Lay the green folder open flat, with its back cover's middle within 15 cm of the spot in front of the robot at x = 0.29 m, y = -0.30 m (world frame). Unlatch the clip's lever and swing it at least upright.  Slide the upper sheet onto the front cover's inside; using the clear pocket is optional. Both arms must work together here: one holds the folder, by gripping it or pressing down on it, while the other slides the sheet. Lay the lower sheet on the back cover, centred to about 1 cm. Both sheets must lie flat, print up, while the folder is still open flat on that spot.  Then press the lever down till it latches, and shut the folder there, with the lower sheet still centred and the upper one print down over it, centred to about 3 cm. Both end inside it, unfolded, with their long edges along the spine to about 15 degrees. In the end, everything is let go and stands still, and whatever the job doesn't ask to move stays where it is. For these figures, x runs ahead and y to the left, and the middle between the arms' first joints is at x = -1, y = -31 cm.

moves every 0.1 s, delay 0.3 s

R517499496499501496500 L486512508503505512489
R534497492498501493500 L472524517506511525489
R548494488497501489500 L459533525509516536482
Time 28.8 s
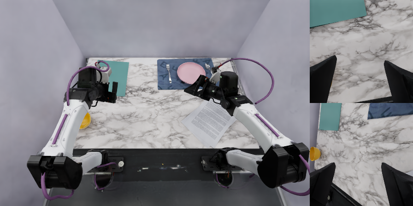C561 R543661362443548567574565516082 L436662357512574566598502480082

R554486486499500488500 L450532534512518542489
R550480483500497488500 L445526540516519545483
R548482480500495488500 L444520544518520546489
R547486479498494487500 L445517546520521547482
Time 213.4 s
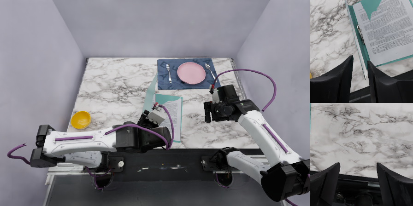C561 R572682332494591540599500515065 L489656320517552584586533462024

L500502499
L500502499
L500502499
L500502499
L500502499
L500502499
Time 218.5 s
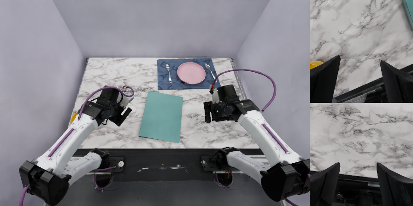C561 R572682332494592540599500515065 L448676335514587548578520441069

L504500499499503499500
L503500500
hold
hold
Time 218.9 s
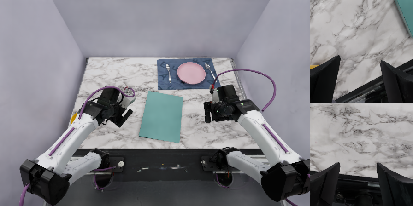C561 R572682332494592540599500515065 L450677334519588544575517436069

hold
hold
hold
hold
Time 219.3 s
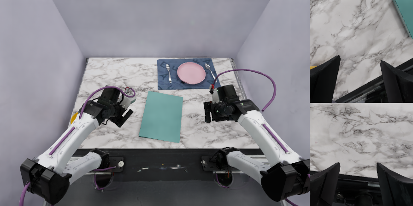C561 R572682332494592540599500515065 L451677334519588543574516435069

hold
hold
hold
hold
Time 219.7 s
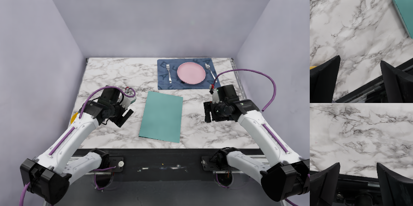C561 R572682332494592540599500515065 L451677334519588544574516435069

hold
hold
hold
hold
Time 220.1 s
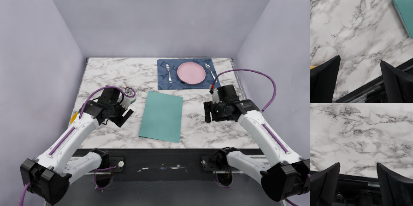C561 R572682332494592540599500515065 L451677334519588544574516435069

done
